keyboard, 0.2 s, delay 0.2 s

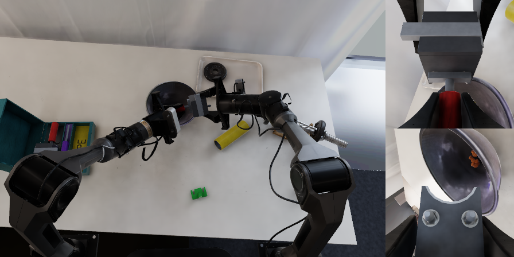R 63 711 419, -78 54 31, 24 72 -65, 57. L -9 721 401, 67 36 65, 25 71 -65, 20. Camera 867, 4 91 42, 100 -5 0

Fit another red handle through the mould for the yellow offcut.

R> a2 s1 z23 L> f1 x20
